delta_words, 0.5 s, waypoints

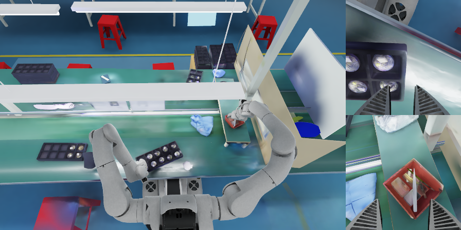R 472 1126 755, 10 90 42, 97 0 -23, 82. L -229 1313 460, -20 89 41, -89 1 -46, 41. Camera 1385, 1 82 57, 100 -2 0

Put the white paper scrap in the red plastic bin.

R left 4 up 12 near 2 tipaway 1 open 7 L right 0 tipaway 0 close 1
